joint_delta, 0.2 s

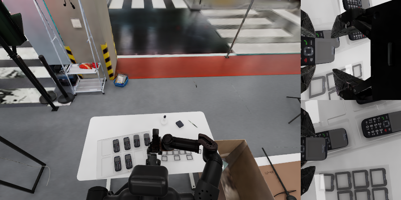R joints -77 -34 96 -104 -156 11 -76, 383 -52 91, 4 0 -100, -9 -100 0, 59. L joints -3 15 -52 -120 52 41 72, 352 -45 62, 71 -8 -70, -10 -100 1, 54. Camera -55 1 1279, 65 -2 -76, -3 -100 1

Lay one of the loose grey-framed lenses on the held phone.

R462444527477488530525502 L507507510495500492504476
